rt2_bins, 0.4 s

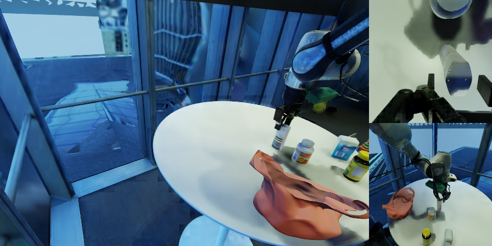R 606 -110 109, 1 0 -100, 0 100 0, 59. Camera 286 571 459, 73 -47 -50, -52 -86 6

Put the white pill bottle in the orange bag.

0 99 128 160 129 128 92 17
